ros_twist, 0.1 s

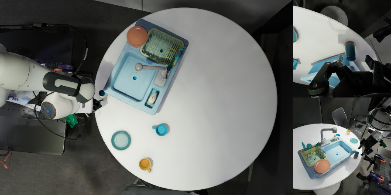R 351 -27 83, 35 27 -90, -63 77 -1, 65. Camera 591 -130 1516, 0 7 -100, 100 7 0

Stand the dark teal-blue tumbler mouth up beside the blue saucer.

twist: {linear: {x: 0.009, y: 0.006, z: -0.022}, angular: {x: 0.00, y: 0.00, z: 0.00}}
gripper: {position: 0.065}
